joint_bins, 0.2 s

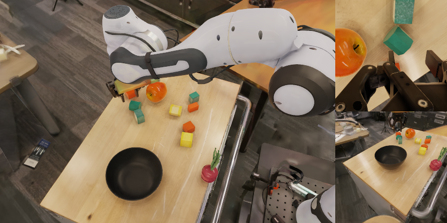R joints -18 39 10 -77 -7 117 35, 723 -134 74, 1 -1 -100, 66 75 0, 51. Camera 371 396 817, 22 -56 -80, -93 -36 0

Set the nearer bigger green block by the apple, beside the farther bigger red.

129 123 128 121 128 131 132 145
